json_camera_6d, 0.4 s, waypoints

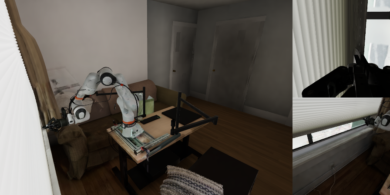R -808 239 1130, -79 21 -58, 0 94 34, 5. Camera 1161, 0 -94 -35
{"arm": {"position": [-0.808, 0.239, 1.130], "rotation": [-0.615, -0.267, 0.742, 0.001, 0.941, 0.339], "gripper": 0.005}}

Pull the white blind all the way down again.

{"arm": {"position": [-0.813, 0.321, 1.156], "rotation": [-0.603, -0.281, 0.746, -0.004, 0.937, 0.349], "gripper": 0.000}}
